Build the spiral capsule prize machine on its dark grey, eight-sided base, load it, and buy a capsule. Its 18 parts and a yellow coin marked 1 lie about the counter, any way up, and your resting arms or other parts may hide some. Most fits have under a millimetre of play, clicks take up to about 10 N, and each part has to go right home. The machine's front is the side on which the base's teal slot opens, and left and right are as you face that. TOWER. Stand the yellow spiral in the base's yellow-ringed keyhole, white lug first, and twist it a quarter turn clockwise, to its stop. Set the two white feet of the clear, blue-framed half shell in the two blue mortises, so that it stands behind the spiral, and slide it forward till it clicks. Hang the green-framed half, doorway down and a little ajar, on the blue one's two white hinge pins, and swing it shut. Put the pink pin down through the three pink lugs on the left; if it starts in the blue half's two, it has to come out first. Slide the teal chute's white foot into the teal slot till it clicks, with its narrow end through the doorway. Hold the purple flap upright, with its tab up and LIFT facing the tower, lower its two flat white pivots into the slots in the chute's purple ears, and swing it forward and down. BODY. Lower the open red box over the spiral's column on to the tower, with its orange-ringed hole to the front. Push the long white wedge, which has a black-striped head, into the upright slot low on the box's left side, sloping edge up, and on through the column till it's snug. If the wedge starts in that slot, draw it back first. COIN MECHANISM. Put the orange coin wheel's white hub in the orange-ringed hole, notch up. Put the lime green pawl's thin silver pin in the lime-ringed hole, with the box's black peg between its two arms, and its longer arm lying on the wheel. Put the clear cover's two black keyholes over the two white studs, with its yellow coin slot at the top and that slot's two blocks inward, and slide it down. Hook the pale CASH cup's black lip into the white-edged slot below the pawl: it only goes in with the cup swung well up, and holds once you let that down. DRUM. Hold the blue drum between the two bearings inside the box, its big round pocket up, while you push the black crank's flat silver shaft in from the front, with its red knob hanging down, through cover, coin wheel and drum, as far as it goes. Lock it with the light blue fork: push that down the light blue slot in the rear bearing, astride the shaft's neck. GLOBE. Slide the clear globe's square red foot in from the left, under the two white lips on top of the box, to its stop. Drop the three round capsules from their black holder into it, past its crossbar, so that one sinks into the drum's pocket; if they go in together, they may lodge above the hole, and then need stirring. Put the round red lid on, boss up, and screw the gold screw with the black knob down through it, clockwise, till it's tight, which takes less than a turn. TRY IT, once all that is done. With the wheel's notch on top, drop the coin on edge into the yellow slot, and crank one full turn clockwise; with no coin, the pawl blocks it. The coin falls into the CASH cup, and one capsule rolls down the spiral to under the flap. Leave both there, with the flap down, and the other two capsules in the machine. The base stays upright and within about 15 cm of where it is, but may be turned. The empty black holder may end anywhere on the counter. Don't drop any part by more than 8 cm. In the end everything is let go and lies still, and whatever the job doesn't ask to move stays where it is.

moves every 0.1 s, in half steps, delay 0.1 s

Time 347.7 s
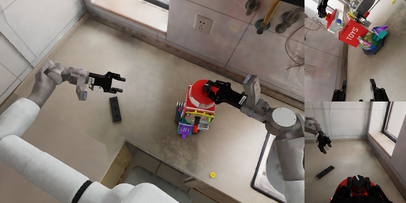C566 R549670344432525569571498571028e611671224 L467697359595531492470578445047e379662291

R500502494503554501490
R500504494500552500490
R500504494500552500490
R499502496500554500490
R497502497500554500490e469552552
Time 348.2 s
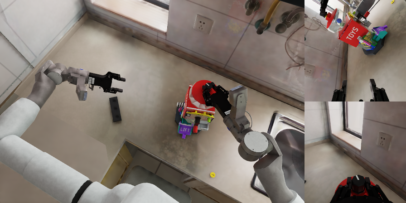C566 R551670344474524594596498527028e610679220 L467697359595531492470578445047e379662291

R497502497500554500490e455558574
R497502499501554504490
R496504499501540502490
R494504500500530500490
R494504502498516501490
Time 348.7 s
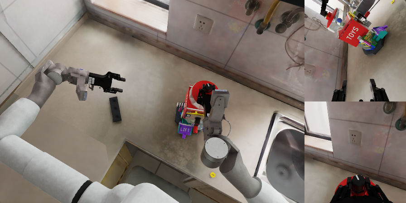C566 R551670344512523597599498488028e601687234 L467697359595531492470578445047e379662291

R495502504
hold
hold
hold
R500500500500500500519
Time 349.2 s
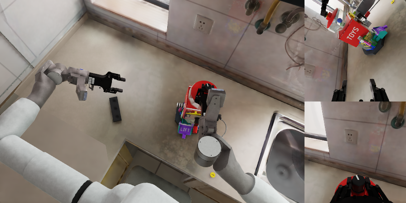C566 R551670344516524596599498484028e598688238 L467697359595531492470578445047e379662291

R500500500500500500518
R500500500500500500514
hold
hold
hold
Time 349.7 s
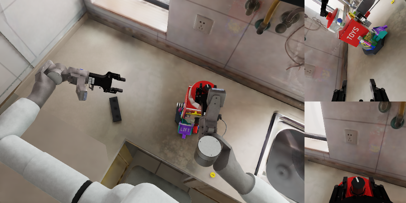C566 R551670344517524596599498483044e599688237 L467697359595531492470578445047e379662291

hold
R498502501500484500500
R496502499500468500500
R508500498500448500500
R508498498499432498500
R516500499499432498500e543466414
R520500496499450498500e526478445
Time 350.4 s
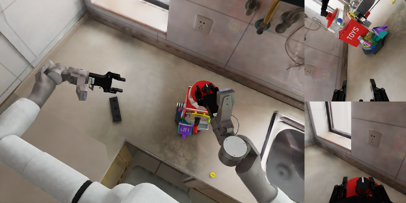C566 R547670344478523595597499523044e608683224 L467697359595531492470578445047e379662291

R518500496499450498500e517478467
R517500501500466500500
R514502504500462500500
R502504499499466498500
R512504504499458498500
